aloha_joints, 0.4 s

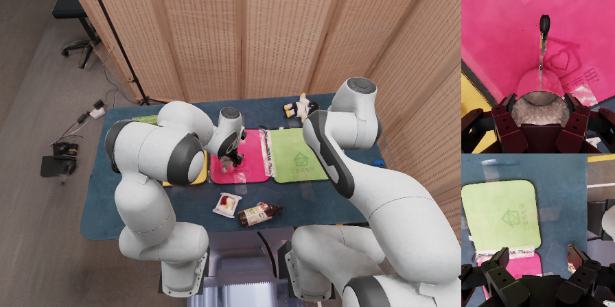R joints -1 -41 -1 -153 0 112 45, 330 -257 310, 0 1 -100, -100 2 0, 85. L joints -1 11 -20 -145 8 149 -49, 399 83 55, -10 5 -99, -43 -90 0, 65. Camera -119 39 1117, 47 3 -88, 3 -100 -2
[-0.019, 0.201, -0.356, -2.524, 0.147, 2.592, -0.847, 0.77, -0.017, -0.717, -0.010, -2.668, 0.000, 1.951, 0.779, 1.00]

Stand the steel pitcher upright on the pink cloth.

[-0.025, 0.219, -0.348, -2.520, 0.160, 2.607, -0.858, 0.30, -0.017, -0.717, -0.010, -2.668, 0.000, 1.951, 0.779, 1.00]
